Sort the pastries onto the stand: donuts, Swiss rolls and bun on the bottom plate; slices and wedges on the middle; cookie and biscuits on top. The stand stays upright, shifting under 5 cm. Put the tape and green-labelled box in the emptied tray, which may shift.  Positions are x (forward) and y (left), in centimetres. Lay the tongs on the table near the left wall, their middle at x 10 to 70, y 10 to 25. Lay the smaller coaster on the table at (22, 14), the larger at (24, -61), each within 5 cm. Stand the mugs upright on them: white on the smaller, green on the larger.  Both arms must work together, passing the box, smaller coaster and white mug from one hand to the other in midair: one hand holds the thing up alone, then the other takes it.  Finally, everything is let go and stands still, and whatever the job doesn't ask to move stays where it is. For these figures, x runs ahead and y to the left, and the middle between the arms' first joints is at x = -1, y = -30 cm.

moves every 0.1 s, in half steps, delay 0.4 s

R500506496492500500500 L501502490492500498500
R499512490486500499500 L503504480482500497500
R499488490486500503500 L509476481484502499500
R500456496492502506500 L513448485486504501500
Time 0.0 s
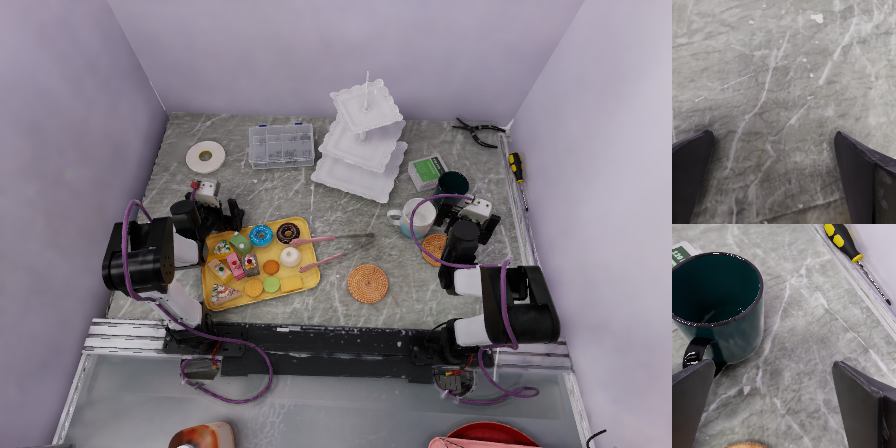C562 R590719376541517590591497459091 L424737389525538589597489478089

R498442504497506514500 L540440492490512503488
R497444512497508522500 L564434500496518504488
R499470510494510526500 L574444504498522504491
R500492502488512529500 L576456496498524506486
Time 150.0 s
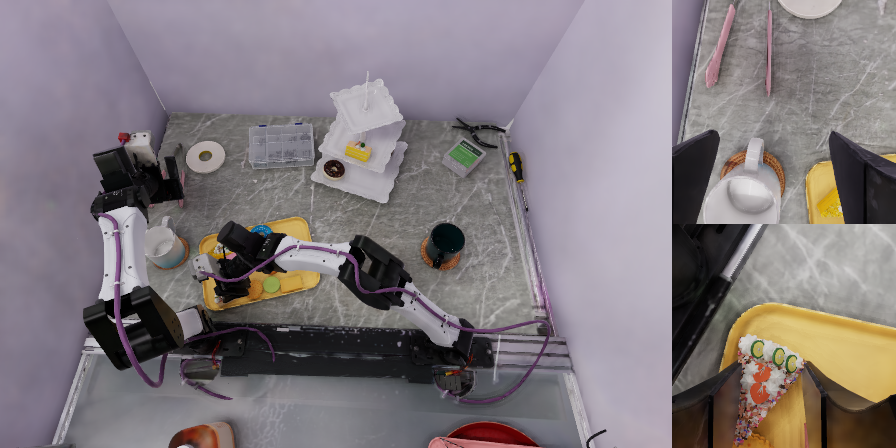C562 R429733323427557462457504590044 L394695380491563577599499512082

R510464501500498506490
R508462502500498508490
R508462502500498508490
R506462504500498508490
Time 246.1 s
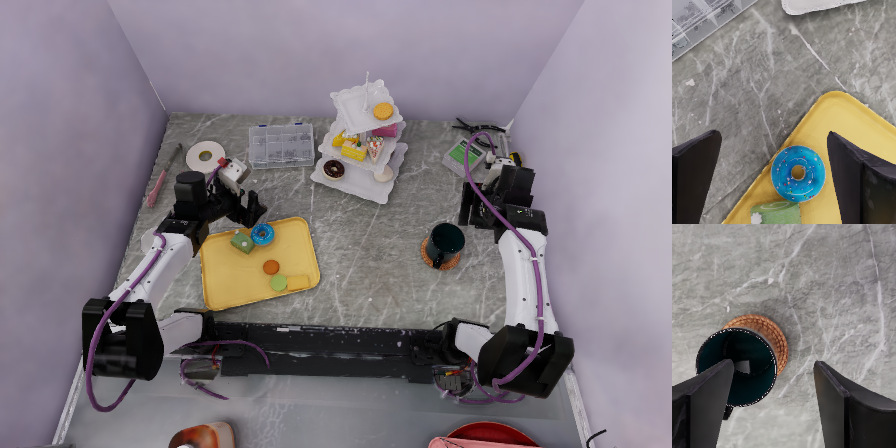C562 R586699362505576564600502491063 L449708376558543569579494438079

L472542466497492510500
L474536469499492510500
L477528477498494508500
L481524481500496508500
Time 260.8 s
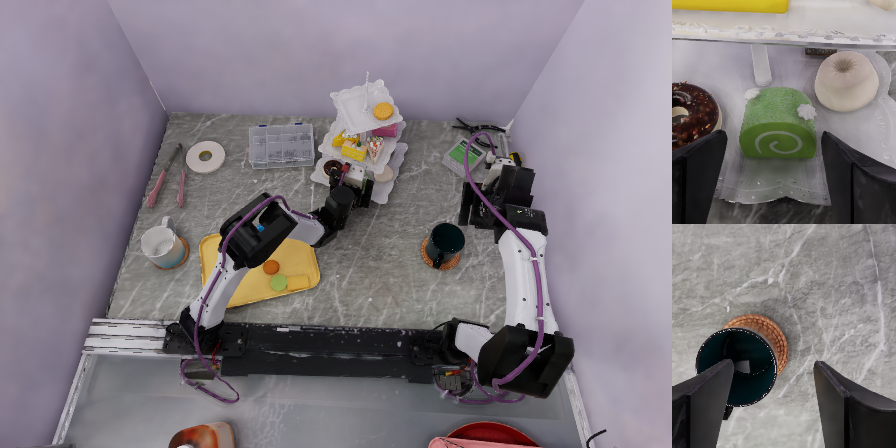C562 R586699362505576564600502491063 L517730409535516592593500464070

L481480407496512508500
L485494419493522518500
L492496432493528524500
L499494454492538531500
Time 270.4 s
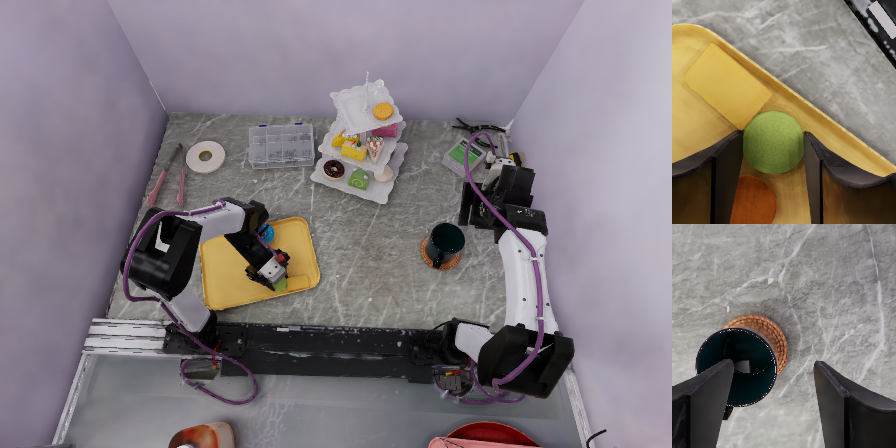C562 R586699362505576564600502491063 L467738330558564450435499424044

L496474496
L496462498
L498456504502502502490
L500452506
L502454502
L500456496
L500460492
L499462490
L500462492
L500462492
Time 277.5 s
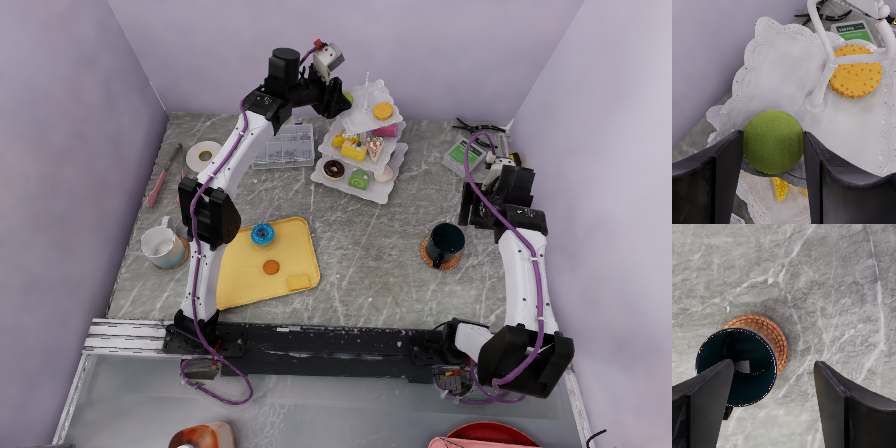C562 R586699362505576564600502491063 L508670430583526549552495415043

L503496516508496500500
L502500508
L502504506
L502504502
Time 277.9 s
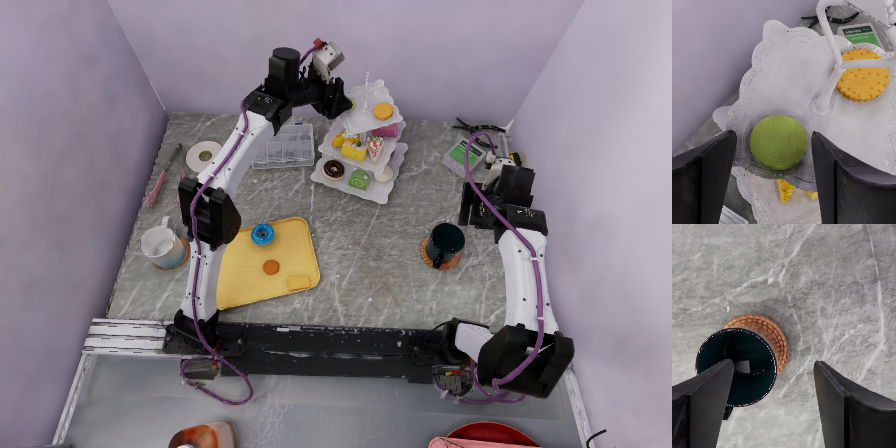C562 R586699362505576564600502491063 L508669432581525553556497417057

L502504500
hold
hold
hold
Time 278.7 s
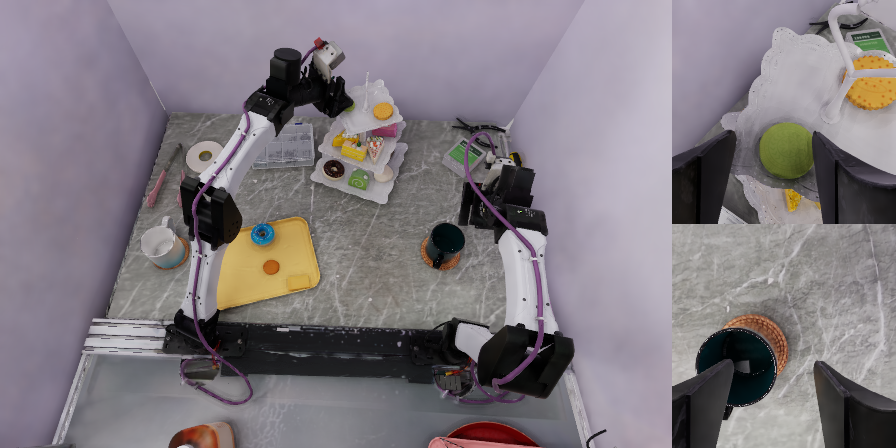C562 R586699362505576564600502490063 L508670434580523555556499417057

R475512489492508506500 L496496492496500502500
R449520485486508509500 L491480490
R425528482480506509500 L489466489498502500500
R429528482478504507500 L489458491
R429532484476502505500 L481464487502502498500
R431530486476500501500 L473474484502502498500
R419526489478496499500 L469476478
R438512494484498499500 L469468478
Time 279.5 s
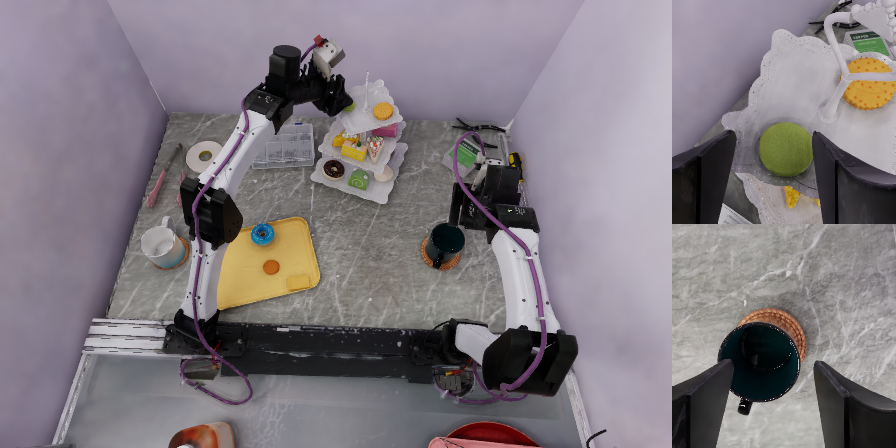C562 R577702361502580560600504491063 L508666433581523555556499417057

R440510494486500495505 L449442477508496496500
R439510490486500493505 L430432470508494496500
R423516486483494489500 L416434467508490498500
R441514487485496491500 L430432476510492495500
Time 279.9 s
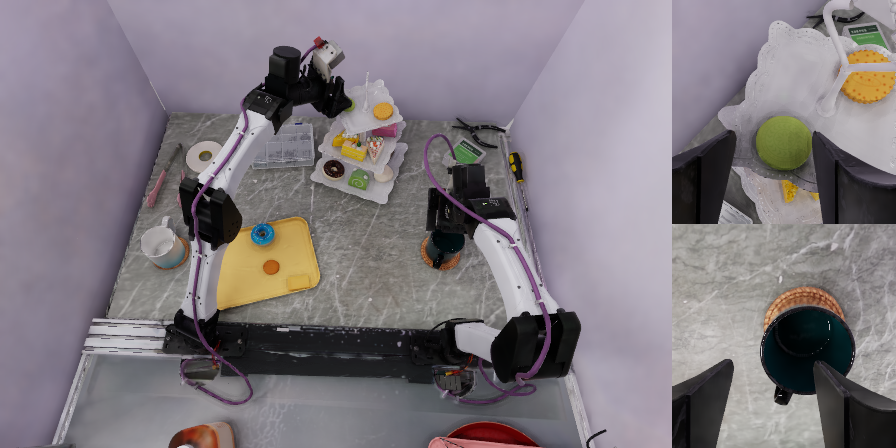C562 R564707359499587550600504496063 L507671432580527553556497417057

R445514483487498489500 L425442484508488498500
R445512479489498487500 L419458489506484500500
R426514474489494485500 L405476489500480502500
R443512477489496489500 L415472493502482502500
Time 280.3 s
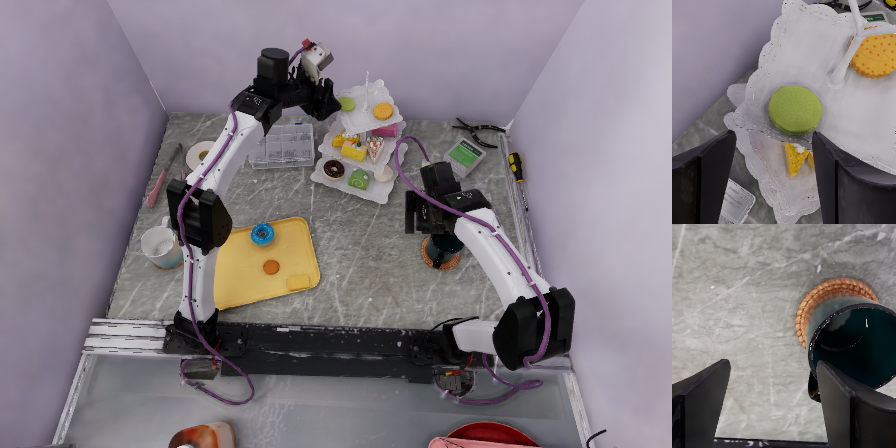C562 R553710358499590543600501502068 L498668430577529556560496420057

R447512481493500488505 L411464493504480502500
R445510483497502490505 L407466487502478502500
R427510482499498488500 L397476480498476502500
R437508484499498490500 L411472481500480502500
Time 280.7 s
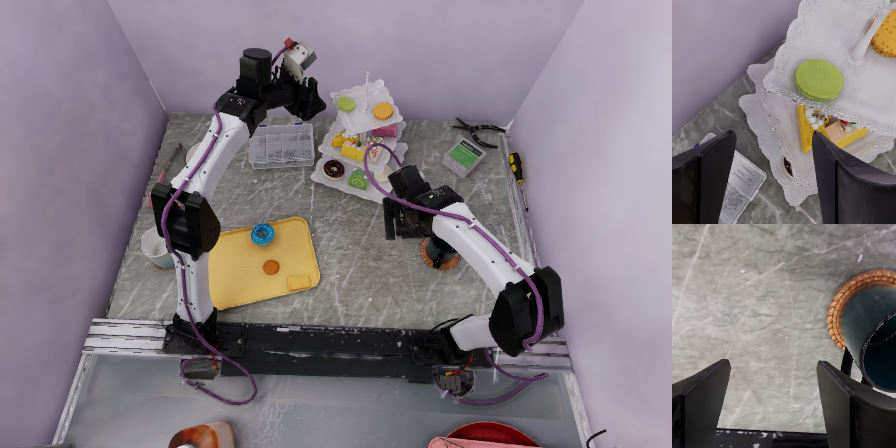C562 R542713354501593538600496508068 L487669430573531561565495425057

R439510490502502494500 L411476479500478502500
R440508494506506496500 L410484475498478504500
R424510494508506498500 L404492470494476504500
R432508496508504498500 L412486475498478504500
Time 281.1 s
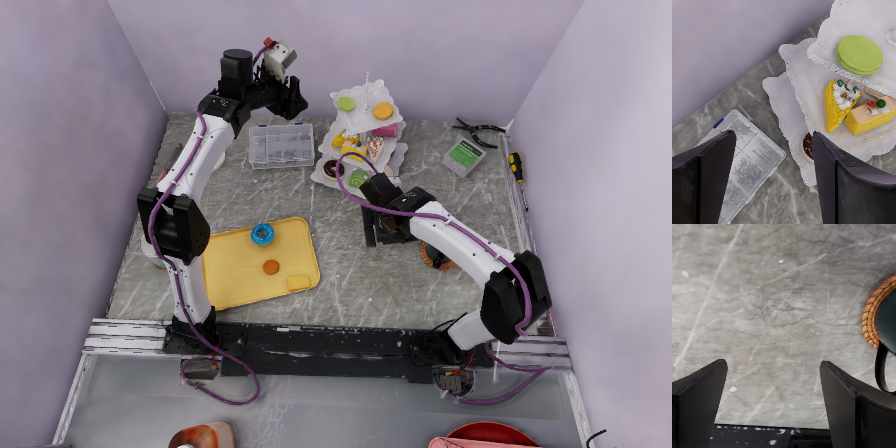C562 R531716352502593536599493513072 L475669430566533567573495431057

R430508498508506502500 L410486471498476504500
R428508500510508503500 L410492463496476504500
R414510499512508505500 L403498458494476504500
R428508500512506503500 L418490465496480502500
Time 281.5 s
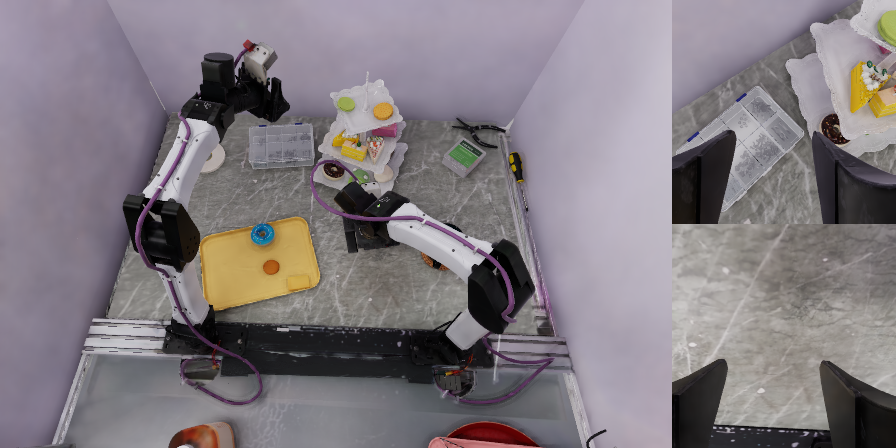C562 R521719349503593537599492514072 L463670429558537573579495439057

R430512494512506505500 L416492463496478502500
R429510492512508505500 L417500457494478504500
R415512487514508507500 L409510447492474504500
R429510490512506505500 L423502454494478504500
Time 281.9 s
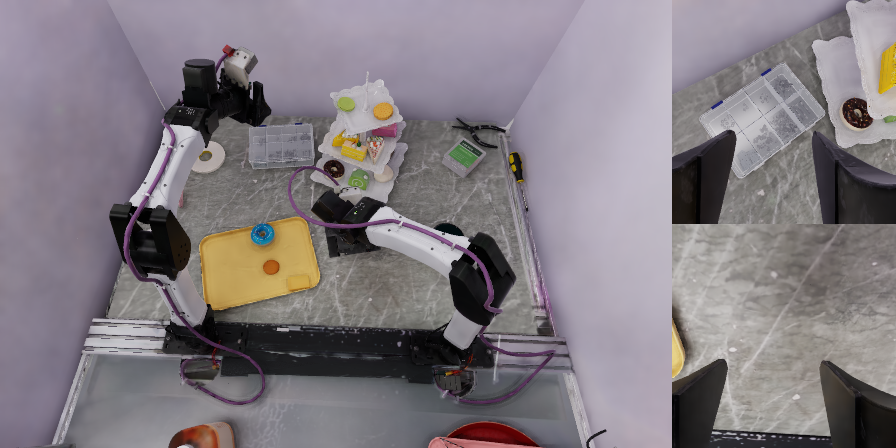C562 R509721348501592539599493513072 L451672425549540577585495448057

R431514486510506505500 L423500452496478504500
R433514482510506505500 L423502450494478504500
R421516477512506507500 L414514441492474504500
R433514480512504507500 L427506450494478502500
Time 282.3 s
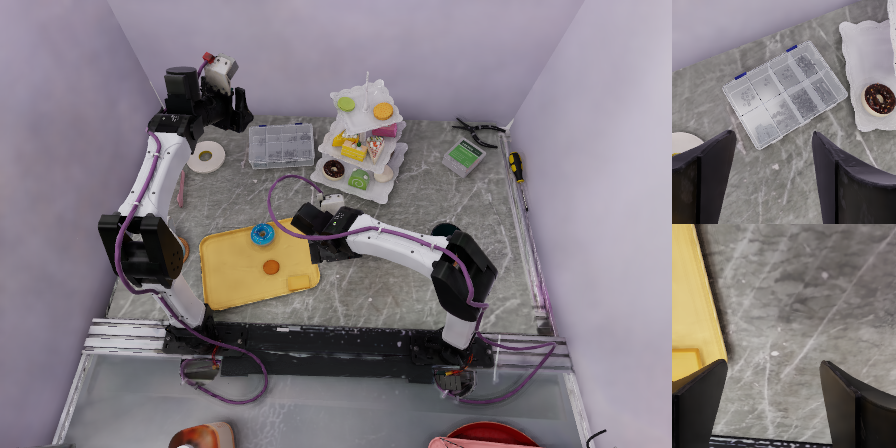C562 R498724345498591542599496513072 L440675421540544580590495457057

R441514477510504505500 L429508446494478502500
R447512479510504505500 L431510442494478502500
R440514475510502505500 L422520432490474505500
R451512477508502504500 L435514442492478502500
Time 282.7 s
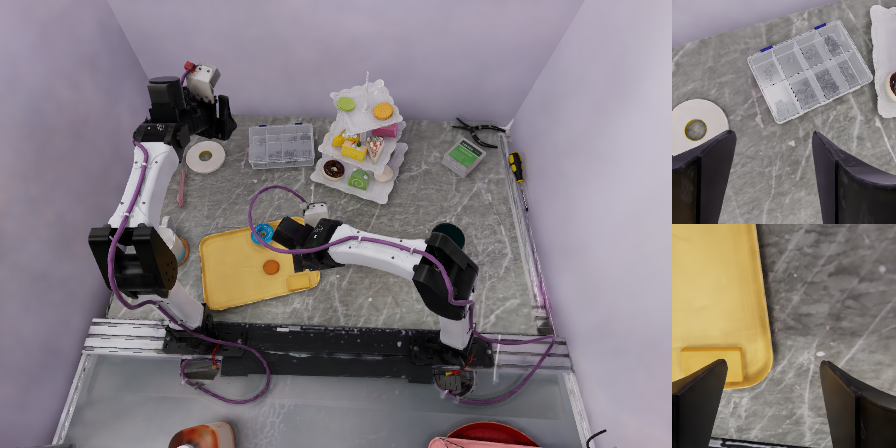C562 R488728340495589544599499513072 L429678416531548582594495467057

R463510482508502502500 L437514442494478504500
R475504489508502500500 L438520435492478502500
R478502493508502500500 L432530426490474503500
R482502493506500500500 L442518439492478502500
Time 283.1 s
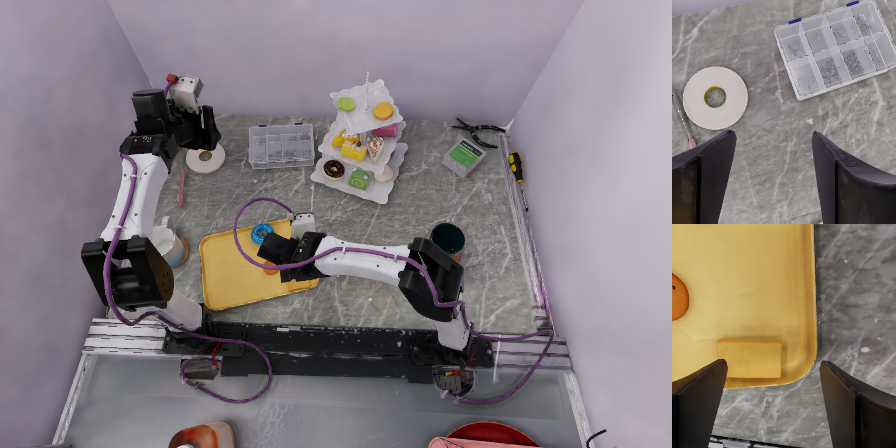C562 R480731335492588546599501514072 L419681409522551583597496477057

R486502497506500498500 L444518435492478504500
R492500500506502498500 L448522431492478502500
R494498502506502498500 L441534421488474503500
R496498502506502498500 L450526431490478503500
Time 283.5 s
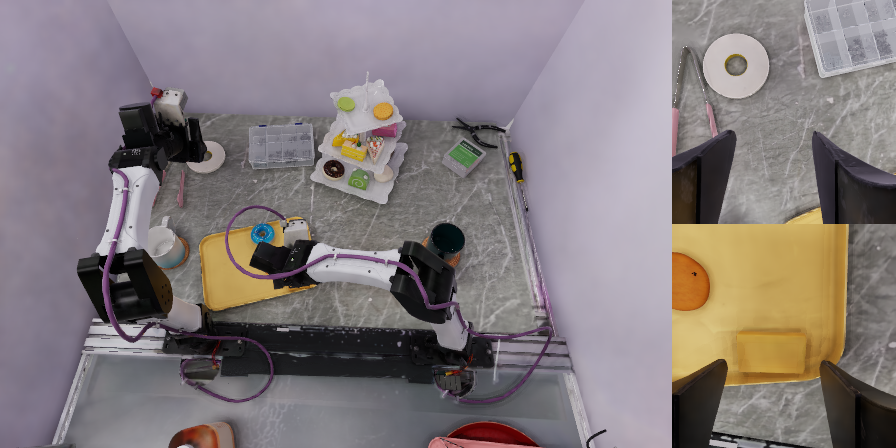C562 R477732333491588547599502515072 L410685402512555583599496488057

R496498502506502498500 L456522438492480502500
L467522444494482500500
L469526442492484500500
R506500500 L471520448494484500500
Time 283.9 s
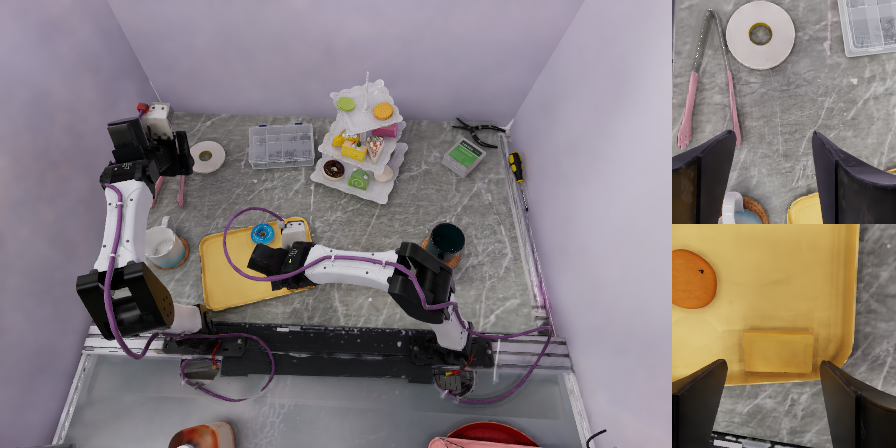C562 R476732333491588547599502515072 L403689394503559581600498498057

R506500500 L475516455494486500500
R506500500 L482514461496488500500
L486514463496490500500
L486514463496492500500
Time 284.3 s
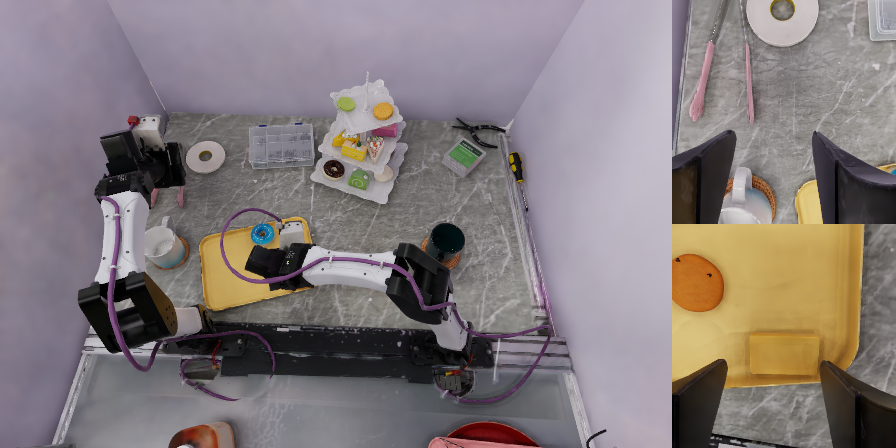C562 R475732334492587549599502514072 L398692388498561579600498505057

L486512465496492500500
L486512465496492500500
L490512467496492498500
L492510470496494498500
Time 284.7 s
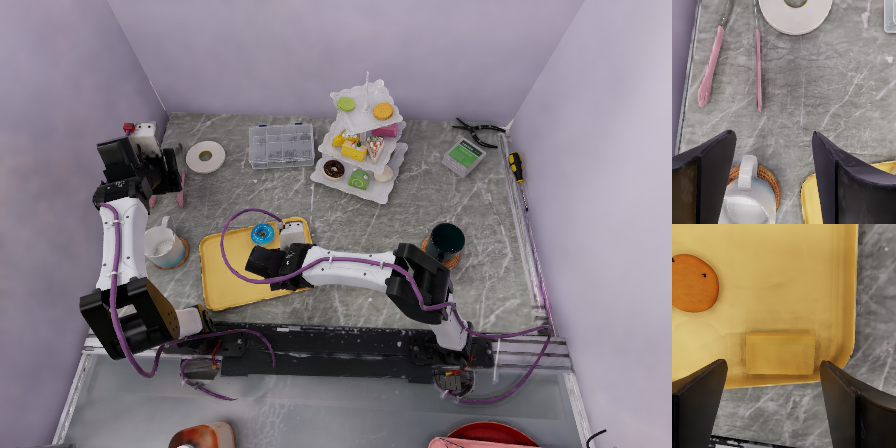C562 R476732333493587549599501514072 L397694385495562578600498508057

L495506476498494498500
L495506478
L497506480
L497504480
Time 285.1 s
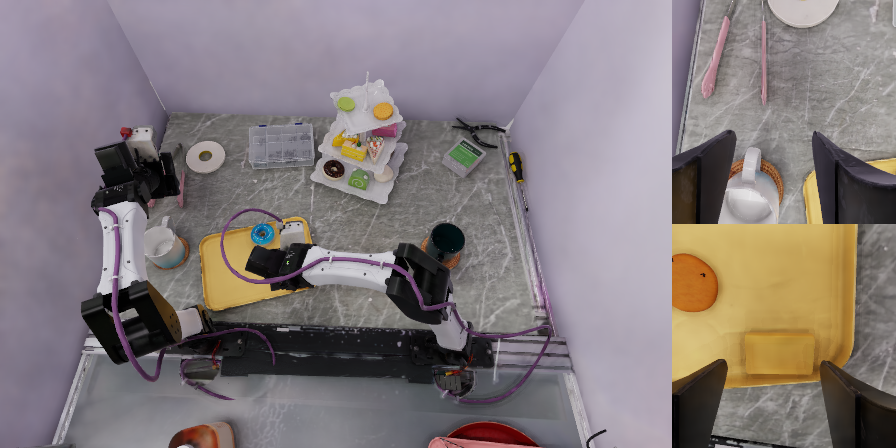C562 R476732333493587549599501514072 L395694383493562578599499510057

L497502484
L499500490
L500504494
L500506498
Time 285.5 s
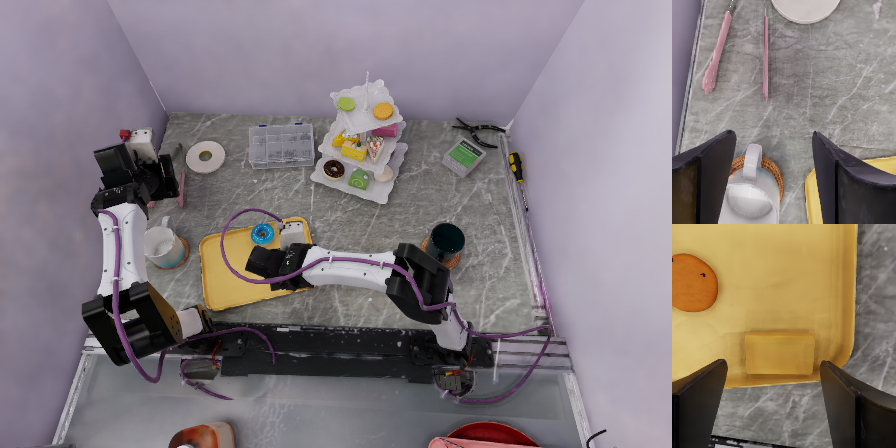C562 R476732333493587549599501514072 L395695381492563577599498511057

L500504500
hold
hold
R496508500500500502500
